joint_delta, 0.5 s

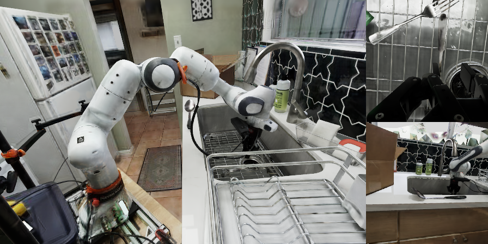R joints -23 42 -6 -87 8 117 8, 582 -281 129, -18 17 -97, 65 76 1, 35. Camera -119 -630 707, 60 67 -44, 70 -70 -12

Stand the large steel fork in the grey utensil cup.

R507513495513499496509499
